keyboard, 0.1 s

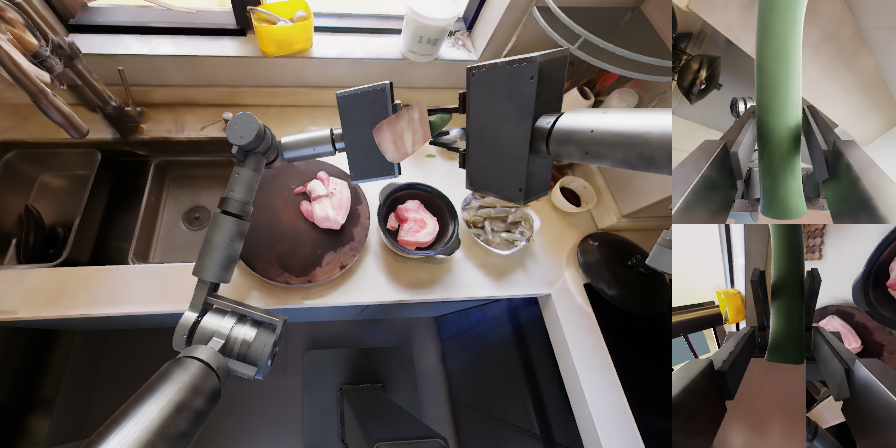R 170 326 304, -37 67 65, 23 74 -63, 38. L 185 347 333, 96 -27 3, -23 -74 63, 27. Camera 654, 5 92 40, 100 -5 0

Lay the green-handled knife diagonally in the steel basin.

R> z8 L> f1 x9
